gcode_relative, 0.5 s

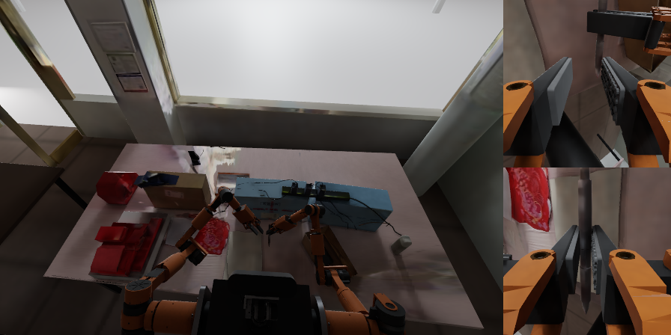R 481 -50 202, 1 54 -84, -2 -84 -54, 9. L 458 12 255, -25 -57 -78, 1 -81 58, 26. Camera -95 13 1419, 66 4 -75, 6 -100 -1

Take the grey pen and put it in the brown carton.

T1 G91 G1 X-40.8 Y-122.8 Z5.0 A-10.4 B1.6 C-7.3 S0.0
T2 G91 G1 X17.5 Y36.2 Z51.8 A0.0 B0.0 C0.0 S28.3
